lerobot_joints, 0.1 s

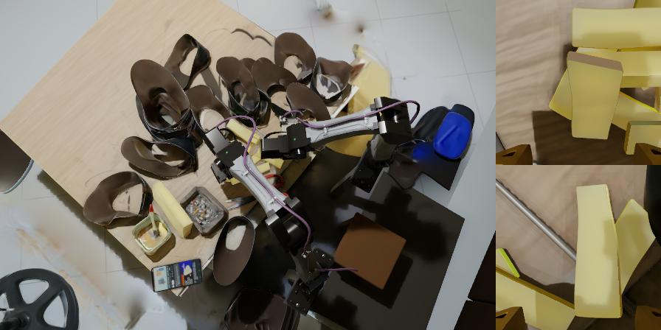R joints 35 99 69 -58 16 91, 279 -93 69, 17 -22 -96, -83 -56 -3, 56. L joints -22 121 102 -64 0 8, 402 67 80, 11 -4 -99, -50 -86 -2, 51. Camera 199 292 1251, 13 -22 -97, -86 -51 0
{"right_j1.pos": 34.8, "right_j2.pos": 99.3, "right_j3.pos": 68.5, "right_j4.pos": -58.1, "right_j5.pos": 16.0, "right_j6.pos": 90.7, "right_grip.pos": 61, "left_j1.pos": -22.1, "left_j2.pos": 120.8, "left_j3.pos": 101.8, "left_j4.pos": -64.4, "left_j5.pos": 0.1, "left_j6.pos": 8.2, "left_grip.pos": 54}

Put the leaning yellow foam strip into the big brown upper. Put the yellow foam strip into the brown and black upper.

{"right_j1.pos": 34.9, "right_j2.pos": 99.1, "right_j3.pos": 68.4, "right_j4.pos": -59.2, "right_j5.pos": 16.8, "right_j6.pos": 90.7, "right_grip.pos": 61, "left_j1.pos": -22.4, "left_j2.pos": 121.9, "left_j3.pos": 101.4, "left_j4.pos": -64.1, "left_j5.pos": 0.3, "left_j6.pos": 8.9, "left_grip.pos": 54}
